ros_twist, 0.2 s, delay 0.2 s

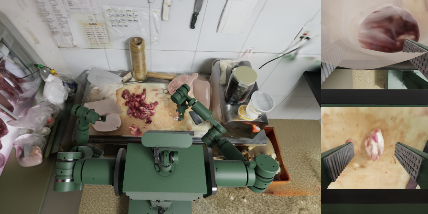R 498 -119 67, 2 2 -100, -99 -13 -2, 67. L 400 438 155, 31 0 -95, 0 -100 0, 85. Camera -181 28 1309, 52 -1 -86, 1 -100 2

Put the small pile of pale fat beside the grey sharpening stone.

right_twist: {linear: {x: 0.002, y: -0.004, z: -0.035}, angular: {x: 0.01, y: 0.03, z: 0.03}}
right_gripper: {position: 0.027}
left_twist: {linear: {x: 0.000, y: 0.000, z: 0.000}, angular: {x: 0.00, y: 0.00, z: 0.00}}
left_gripper: {position: 0.085}
